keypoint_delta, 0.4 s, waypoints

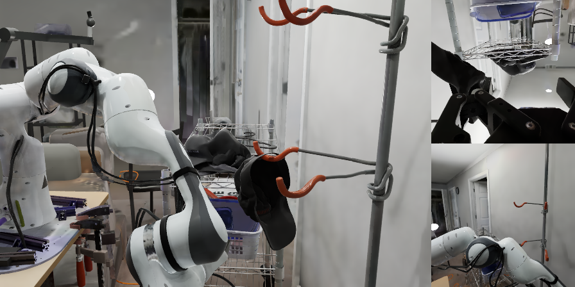R -33 454 945, 13 4 99, -99 -8 14, 88. Camera 417, 0 23 97, 100 0 0

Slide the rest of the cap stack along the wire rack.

R453424589530559459568499509
